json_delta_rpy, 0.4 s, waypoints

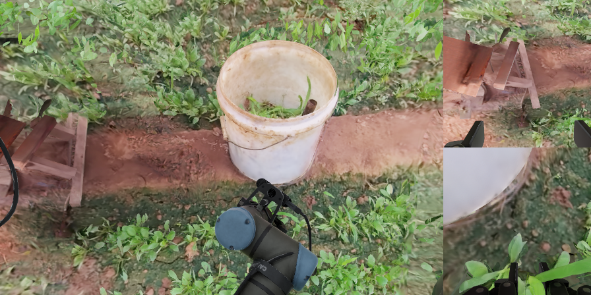R 439 -156 38, 42 -32 -85, -60 -80 0, 24. L 374 382 422, 47 -2 -88, -2 -100 2, 88. Camera 76 -52 1014, 50 2 -87, 5 -100 0

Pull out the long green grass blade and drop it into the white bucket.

{"right": {"position": {"x": -25.2, "y": 0.5, "z": 152.5}, "rotation": {"roll": 0.4, "pitch": 0.7, "yaw": 1.5}, "grip": 0.00}}
